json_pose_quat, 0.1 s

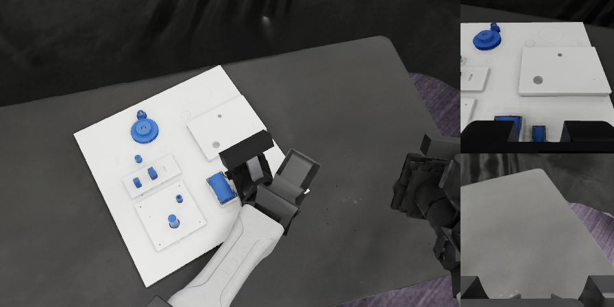R 286 -377 130, 69 -33 -65, -43 -90 1, 37. L 423 -109 28, 77 19 -60, 24 -97 0, 11. Camera 159 -2 780, 40 -13 -91, -29 -96 1
{"right": {"position": [0.286, -0.377, 0.130], "rotation": [0.095, 0.885, -0.198, 0.410], "gripper": 0.037}, "left": {"position": [0.423, -0.109, 0.028], "rotation": [0.056, -0.889, -0.108, -0.442], "gripper": 0.011}}

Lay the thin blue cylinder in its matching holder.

{"right": {"gripper": 0.038}, "left": {"position": [0.422, -0.111, 0.030], "rotation": [0.049, -0.891, -0.106, -0.439], "gripper": 0.028}}
